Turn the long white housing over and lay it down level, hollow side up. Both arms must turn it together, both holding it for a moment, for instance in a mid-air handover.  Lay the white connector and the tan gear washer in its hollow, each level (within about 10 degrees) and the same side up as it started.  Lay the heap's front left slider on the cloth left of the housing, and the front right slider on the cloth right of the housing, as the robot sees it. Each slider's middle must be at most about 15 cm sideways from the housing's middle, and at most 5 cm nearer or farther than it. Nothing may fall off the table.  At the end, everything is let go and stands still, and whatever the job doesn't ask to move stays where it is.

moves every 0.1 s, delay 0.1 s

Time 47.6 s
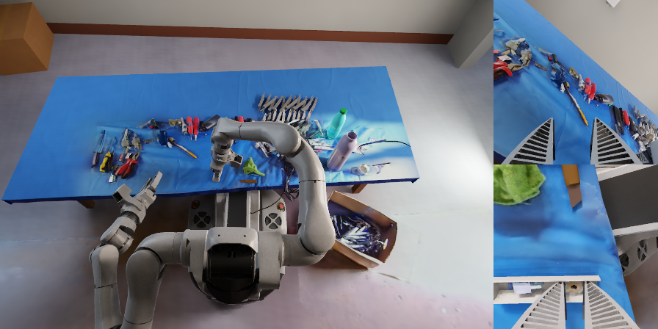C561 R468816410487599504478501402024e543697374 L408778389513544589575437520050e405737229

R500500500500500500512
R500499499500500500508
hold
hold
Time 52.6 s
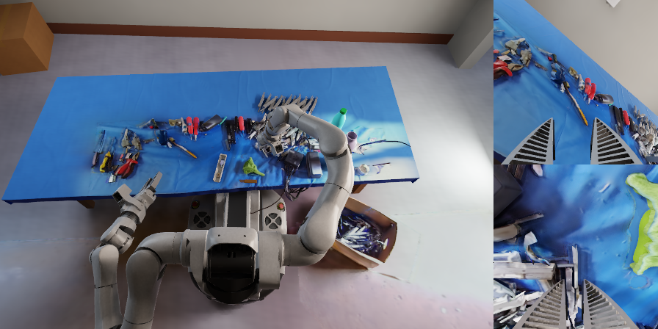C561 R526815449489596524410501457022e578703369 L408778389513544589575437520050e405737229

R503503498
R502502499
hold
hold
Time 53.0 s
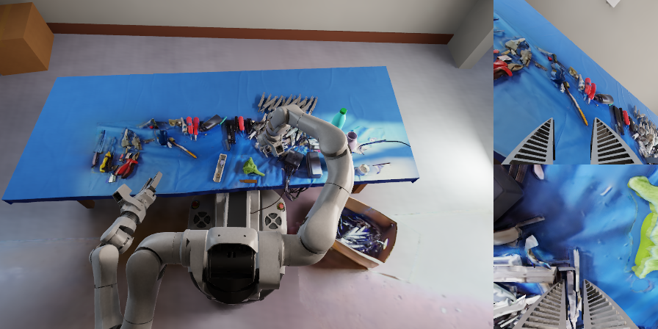C561 R527816449490597524410501457022e578703369 L408778389513544589575437520050e405737229

hold
R500500500500499500479
R500500500500499500479
R500500500500500500488
R501500500500500500488
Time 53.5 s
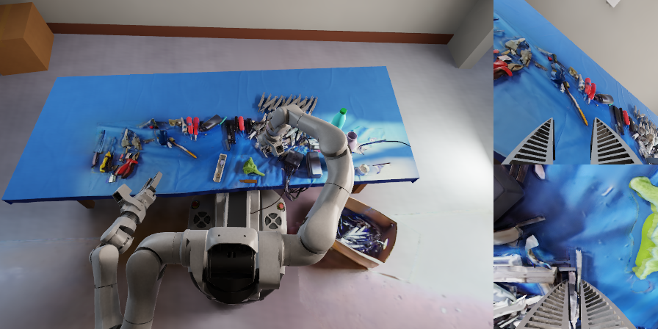C561 R527816449489597524410501456013e578703369 L408778389513544589575437520050e405737229

R501500500500500500488
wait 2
R499499498500501500490
R498498497500503500490
R498496497
R498494498
R498491499
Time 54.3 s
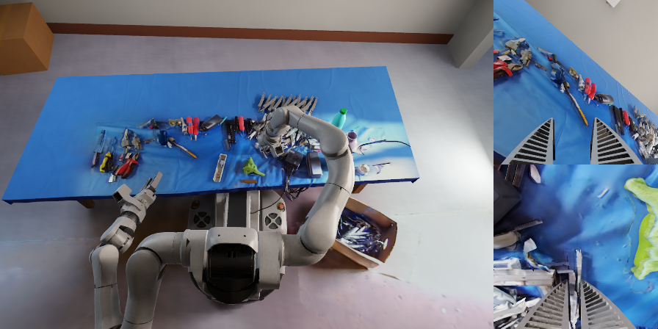C561 R527816448490597524409501458013e579703369 L408778389513544589575437520050e405737229

R498487500
R498483501
R498479502
R496466502
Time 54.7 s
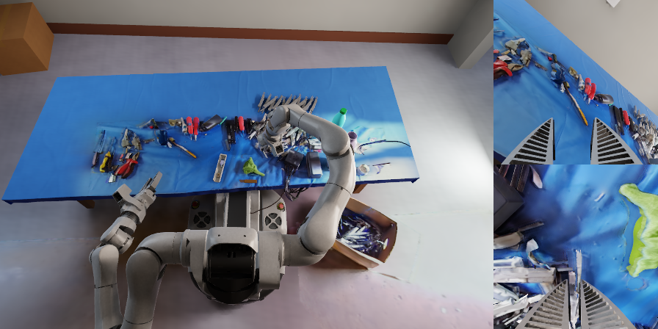C561 R527812447491597523409501459013e579700368 L408778389513544589575437520050e405737229

R493453501
R481456498501502501490
R470464494502505501490
R454480486502507501490
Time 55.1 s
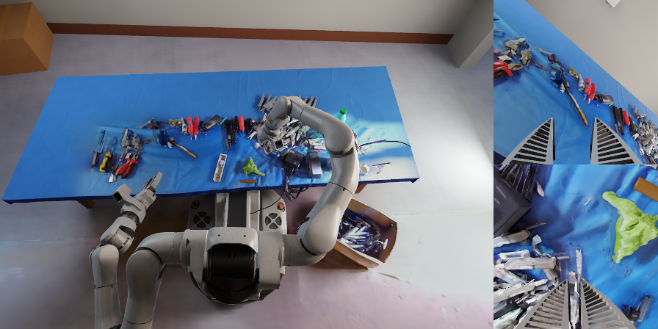C561 R525800444492597523408501462013e579694368 L408778389513544589575437520050e405737229

R441490482502509502490e485502506
R435497478502510501490e478508509
R434504472501511501490
R432504471500511501490
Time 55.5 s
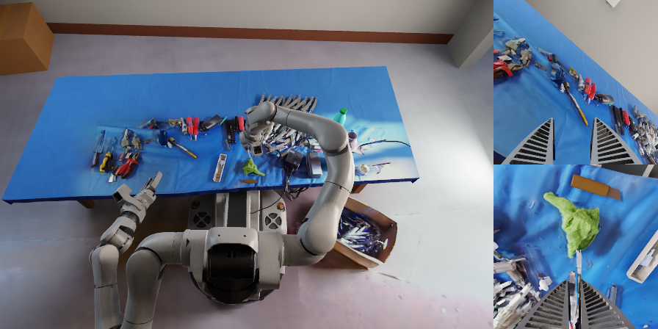C561 R505798436496597525403502476013e573694371 L408778389513544589575437520050e405737229

R432502471500511501490
R432502471501511501490
R432503470501511502490
R433504469500510502490
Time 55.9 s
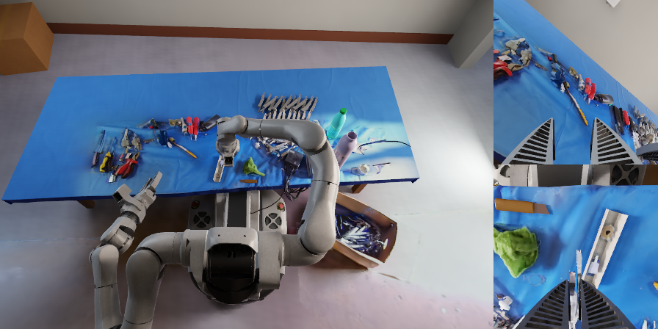C561 R481800426501597526400502494013e556697374 L408778389513544589575437520050e405737229

R434505470500510501490
R447512476500508501490e448505494
R459519480500506501490e459505492
R481524493
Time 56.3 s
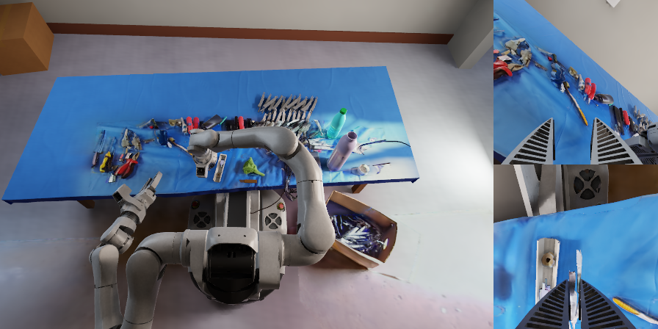C561 R459805416503597525400501508013e537701374 L408778389513544589575437520050e405737229

R490529496
R498524498
R498516498
R498507500
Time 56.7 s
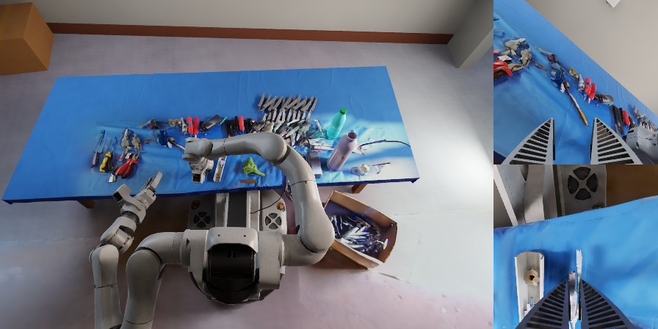C561 R456814414504597526400501509013e531706372 L408778389513544589575437520050e405737229

R498502500e499497500
Re499495500
hold
hold
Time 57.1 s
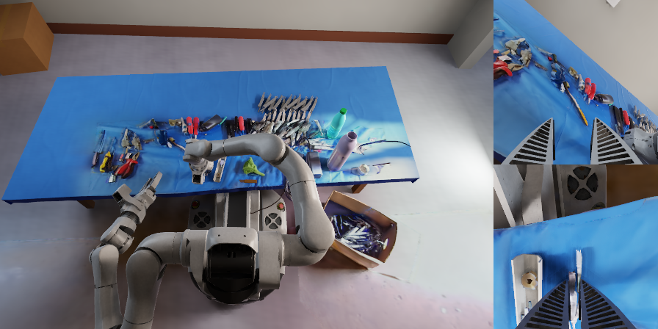C561 R456816414504597526400501509013e531706372 L408778389513544589575437520050e405737229

hold
R499500500500500501523
R499500500500500501523
R499499500500500500519
R499498501
